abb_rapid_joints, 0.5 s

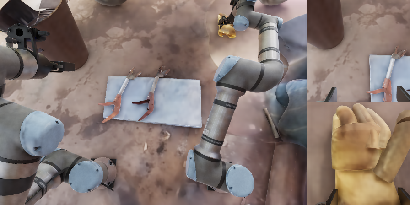R joints 72 -24 35 -115 -87 -11, 938 -449 39, 26 -3 -97, -12 -99 0, 88. L joints 73 -127 112 -102 -81 -17, 371 373 419, 48 2 -88, 2 -100 -1, 88. Camera 67 27 920, 34 2 -94, 2 -100 -1
T_ROB_R: MoveAbsJ [72.4,-24.3,34.9,-115.3,-87.3,-11.0], vmax, fine, tool0;
T_ROB_R: g_MoveTo 87.6;
T_ROB_L: MoveAbsJ [72.6,-126.8,111.9,-101.9,-80.8,-16.5], vmax, fine, tool0;
T_ROB_L: g_MoveTo 87.5;

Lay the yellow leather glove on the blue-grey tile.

T_ROB_R: MoveAbsJ [72.6,-21.4,32.9,-116.3,-87.3,-10.9], vmax, fine, tool0;
T_ROB_L: g_MoveTo 87.6;
